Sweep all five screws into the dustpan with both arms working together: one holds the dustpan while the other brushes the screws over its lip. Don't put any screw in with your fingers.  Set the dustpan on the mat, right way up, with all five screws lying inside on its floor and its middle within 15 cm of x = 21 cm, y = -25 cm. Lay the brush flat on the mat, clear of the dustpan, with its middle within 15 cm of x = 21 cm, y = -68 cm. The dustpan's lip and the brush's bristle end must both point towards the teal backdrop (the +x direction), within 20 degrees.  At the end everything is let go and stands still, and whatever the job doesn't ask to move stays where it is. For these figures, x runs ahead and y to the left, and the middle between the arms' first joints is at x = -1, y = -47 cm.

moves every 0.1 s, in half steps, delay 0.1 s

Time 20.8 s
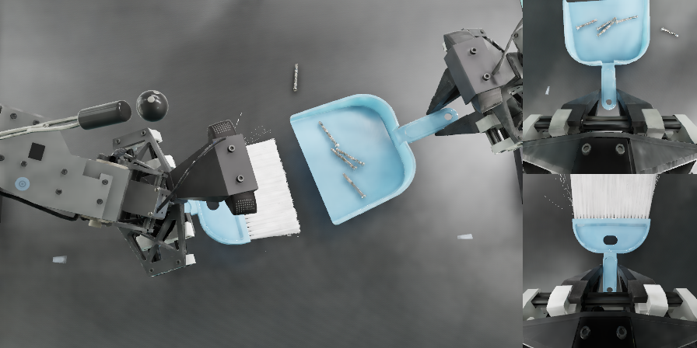C575 R477670285512599511528507404024 L559675312449585484470500595024

R473502587501506512490 L509500546495516504490
R474502589500504510490 L507500547497516502490
R473504587498504511490 L506500548497516502490
R473506587497504510490 L504498552500516503490
R474504586497504510490 L502498553498516501490
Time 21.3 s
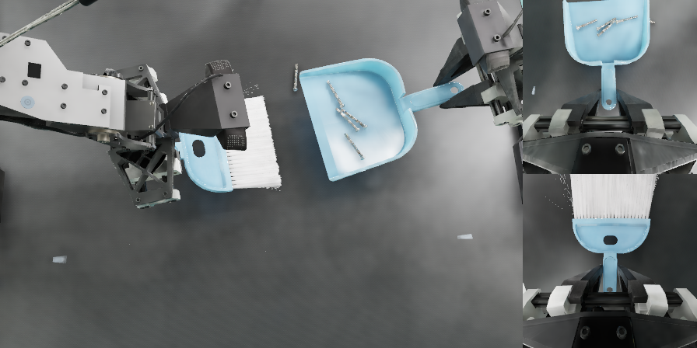C575 R472670303506599510521508403024 L562676322446583489482501598024

R474504582496504508490 L501498552498514501490
R474506576496504508490 L502498546499512498490
R483502568 L501496542500512500490
R486502555498500504490 L501498534499510498490
R494502539497500502490 L499498528500508500490
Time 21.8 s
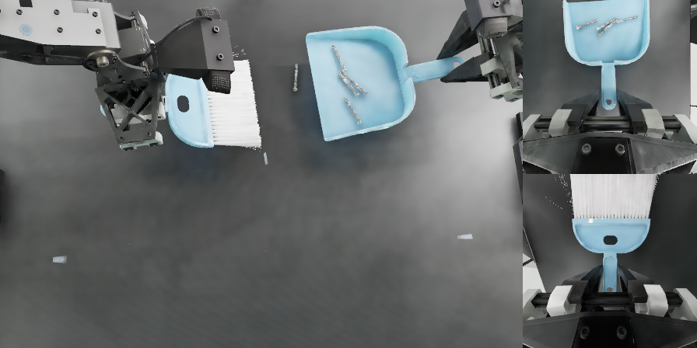C575 R467670317502600507517507402024 L563676331446584494491501600024

R495508534496500505490 L498506521501506494490
R497512530 L498512521500506490490
R496512528496502505490 L497514520500504490490
R496512525 L495512514501500492490
R498512524 L494512512501500492490
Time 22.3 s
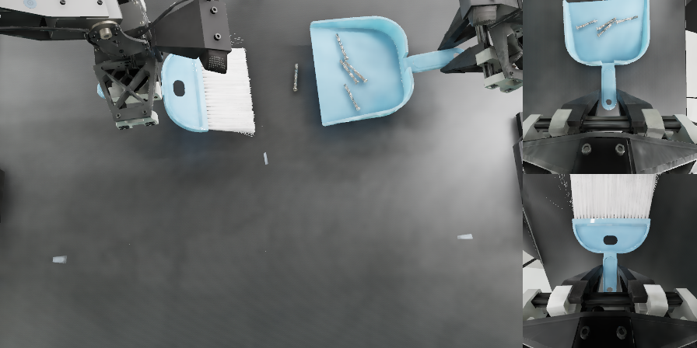C575 R466671322500600505515505401024 L564679335451587496495501600024

R498512521498500504490 L494512512501502492490
R499510523 L495512514501502492490
R500508520 L496508511500500493490
R501508514 L493504508
R500506510 L494500505
